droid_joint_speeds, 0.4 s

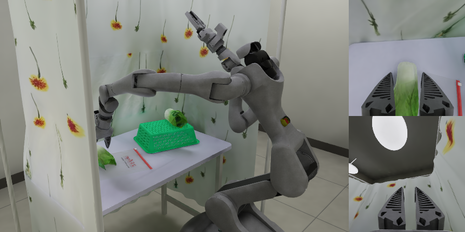R joints -39 6 -6 -170 -3 -47 7, 438 -175 741, 71 11 70, 16 -99 0, 40. L joints -50 40 124 -63 -115 44 5, 708 283 64, 41 -10 -90, -23 -97 0, 98. Camera -590 1395 857, 55 -76 -34, -81 -58 0

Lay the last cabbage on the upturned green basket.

[0.00, 0.00, 0.00, 0.00, 0.00, 0.00, 0.00, 0.67, 0.10, -0.11, 0.00, 0.19, 0.03, 0.00, -0.09, 0.18]
